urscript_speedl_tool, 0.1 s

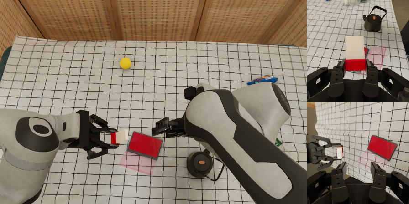R 31 634 156, -64 77 -1, 77 64 1, 47. L -127 703 152, 70 71 6, 9 0 -100, 35. Camera 870, 0 93 37, 100 0 0

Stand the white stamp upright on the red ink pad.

speedl(in_tool([-0.004, -0.078, 0.082, 0.11, -0.01, 0.00]), a=5) # right
rq_move(115) # right
speedl(in_tool([0.000, 0.000, 0.000, -0.03, -0.01, 0.01]), a=5) # left
rq_move(204) # left
